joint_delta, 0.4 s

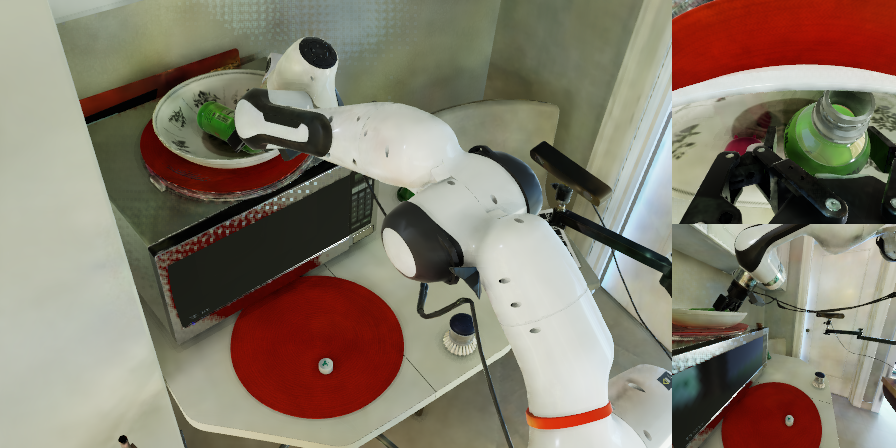R joints 7 46 -8 -68 24 148 -31, 890 42 359, 55 16 -82, -29 96 0, 80. Camera -172 501 1237, 60 -38 -70, -53 -85 0

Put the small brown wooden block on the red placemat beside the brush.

R500480499486498495500499
